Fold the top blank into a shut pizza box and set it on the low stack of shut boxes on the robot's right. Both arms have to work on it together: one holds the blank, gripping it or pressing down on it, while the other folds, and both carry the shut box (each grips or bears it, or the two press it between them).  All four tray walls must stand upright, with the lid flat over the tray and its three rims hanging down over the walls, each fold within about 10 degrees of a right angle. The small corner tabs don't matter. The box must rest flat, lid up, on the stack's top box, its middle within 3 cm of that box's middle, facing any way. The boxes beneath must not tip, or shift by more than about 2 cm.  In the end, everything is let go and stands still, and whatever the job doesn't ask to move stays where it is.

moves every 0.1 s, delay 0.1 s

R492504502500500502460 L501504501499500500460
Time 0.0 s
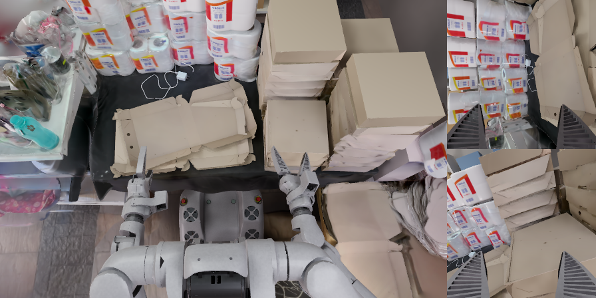C569 R559759347498534594595529492119e600712193 L428763340498538592500592462119e447724178

R484507505499501505460 L501507502499501500460
R477508509499501507460 L501511503498501500460e473505501
R471509511499501508469 L503513504498502499480e465505502
R464515515498501511478 L504518505497502499490
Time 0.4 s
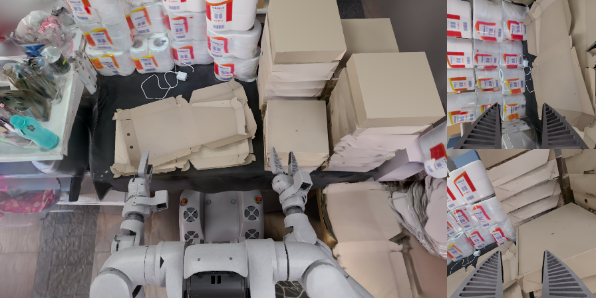C569 R549764348496537593592539489048e598721198 L429767341500541591500591459055e442726178

R457518520497501514500 L504522505496502500500
R458520523495502515500 L504522507496502500500e477513510
R461521525494502515500e461553523 L503522507496503500500e474513511
R465522524493502515500e457546522 L504522507497503499500
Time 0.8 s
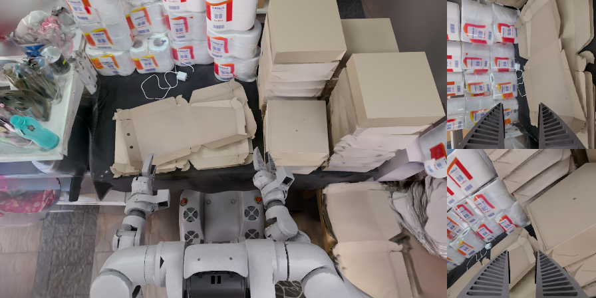C569 R531775353488545589582555483043e590739207 L431776343503546589499589454055e434731182

R467525521491503516500 L504521507497503499500
R471525519489503515500 L505522507496503499500
R473526518489502514500 L505522507496503500500
R475525517489502513500e465524526 L505521507496503500500
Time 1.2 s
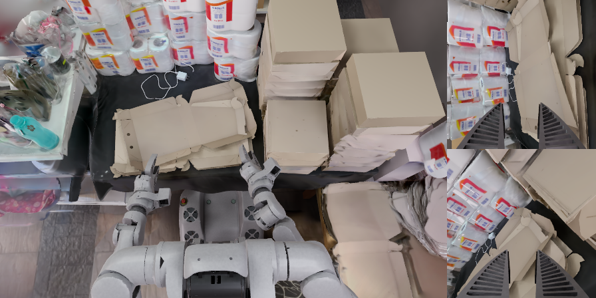C569 R518787359480556581567567470043e575754216 L432786346506551586498586449055e429736186

R477527515487502513500e464522527 L505521507496503499500
R480525516487503514500 L505521507497503499500
R483525516488503513500 L505522507497503500500
R485525515487503512500 L505523507496503499500
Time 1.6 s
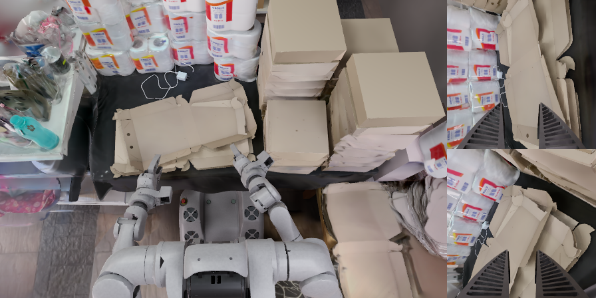C569 R509800364471566569553571454043e566761228 L433795348510555583497583445055e425741191

R486525513486503512500 L506522507496503499500
R487523514486504511500 L505521507497503500500
R493525514486504510500e548498551 L506521507497503499500
R509526520487505507500 L506522507496503499500
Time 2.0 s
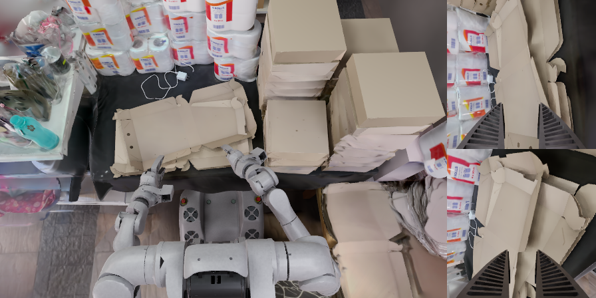C569 R502811366461575554539566436043e569763243 L435805350513560579496580440055e423745197

R499523517487505509500 L506522507496503500500
R497518513489504508500e508498531 L505517506497502500500
R498514510491503506500e510496526 L504513505498502499500
R502509509494503504500 L503510504
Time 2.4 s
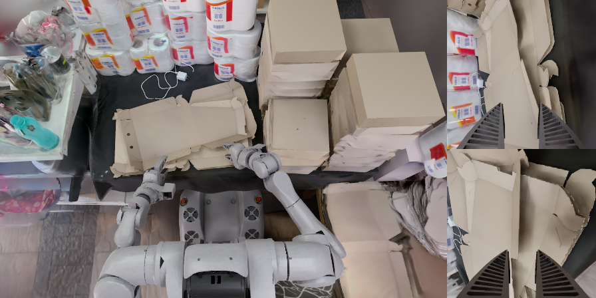C569 R500820370455578543528558423043e574763255 L436812352516563576495577437055e421749202

R501507508495502503500 L502508503498501500500
R499505505497501502500e511495514 L502505502
R499502504498501502500e516493513 L502503502
R504501504 L501502501
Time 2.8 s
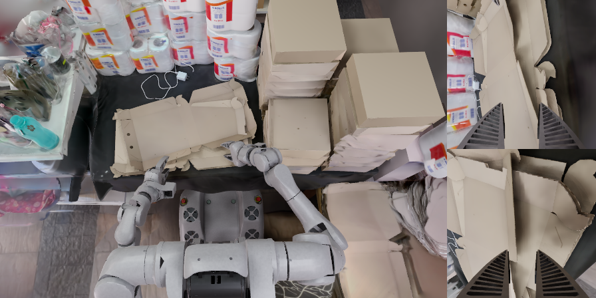C569 R499822371453579539525554420043e576762260 L437815353517565574495576435055e420750204

R504500504
hold
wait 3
R496505509 L497511505
R493510518 L495523509
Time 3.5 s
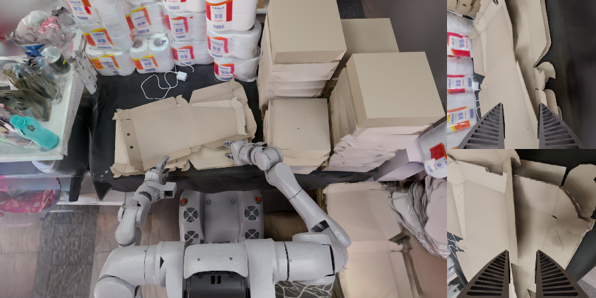C569 R500824373454579539524554419043e578761264 L436816354517564575495576435055e420751205

R491509523e499496526 L496528510
R491509524e501494528 L497527511
R500506525 L498516507
R498504519 L500505503
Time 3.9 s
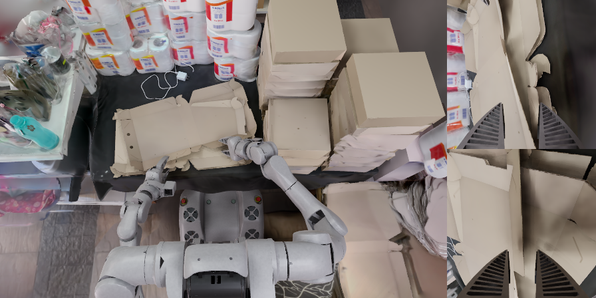C569 R497828381454579539524554419043e576760271 L434826357516565575495576435055e419753209

R494503512
R494502509e505494514
R495501506e509493513 L502499499
R504501507 L502499499
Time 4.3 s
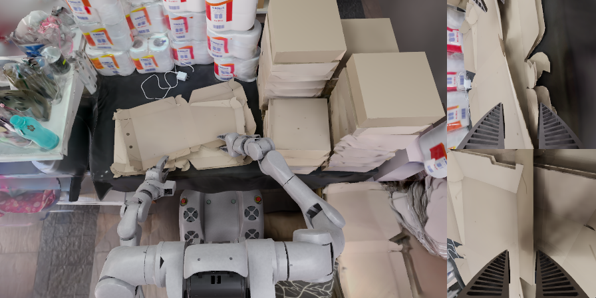C569 R494829384452579539524554420042e576758275 L434826358516565575495576435055e418753210

R505501505
R503501502
R502501500
hold
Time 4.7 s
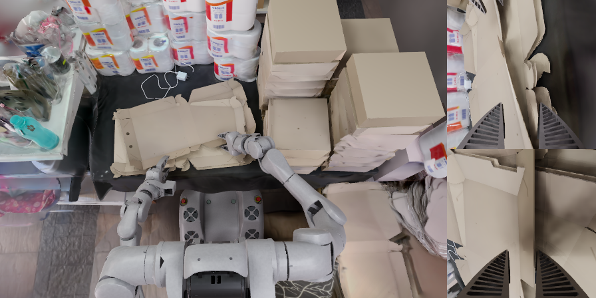C569 R495829385453579540524555420042e577758277 L434826358517564575495576435055e418753210

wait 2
R501499500500499499460 L499500504
R500498500500499499460 L498500508
R499497501500500500478 L496500515
R499499499500500500495e509495505 L494500520
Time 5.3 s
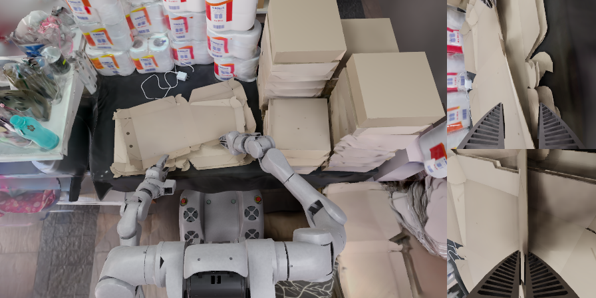C569 R495829386453579540525555420004e578757278 L434826360517565574494576435055e418754212

R500501498e511494506 L494494522
R501501497 L493489522
R500501497 L493486522
R499502497 L493485522
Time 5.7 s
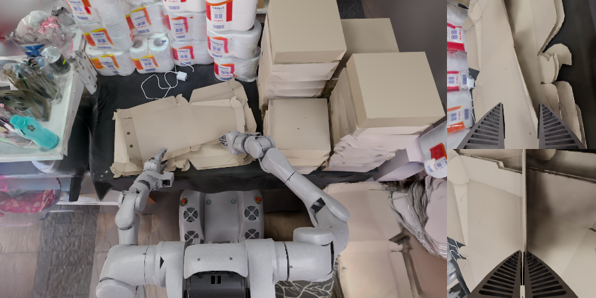C569 R495828386453579540524555420002e580756279 L431823368517565574494576435055e416757220

R499502497 L493488522
R499502497e508494505 L492491522
R499502496e509493506 L494494513
R501501497 L497495504
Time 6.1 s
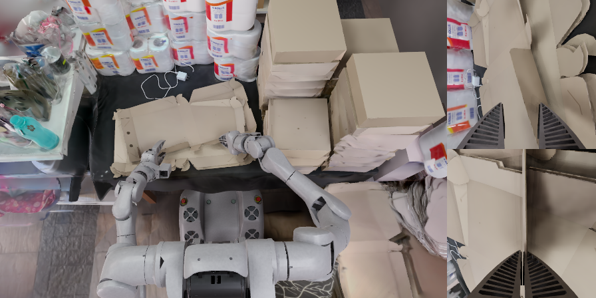C569 R495828386453579540524555420002e581755280 L429820375517565574494576435055e415758224

R500502497 L503484484
R500502498 L507472469
R500496485501499493499 L504477471499501499500
R499491471503498486499e510496499 L497485481498503499500
